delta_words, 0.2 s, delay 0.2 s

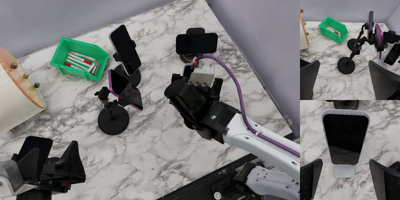R 143 704 287, 14 56 82, 99 -6 -13, 89. L -197 503 72, -8 13 99, 95 -28 12, 89. Camera 853, 1 94 34, 100 -1 0

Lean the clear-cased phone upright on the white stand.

R up 20 away 8 tipaway 3 cw 2 tipleft 1 open 1 L right 0 tipaway 0 open 1
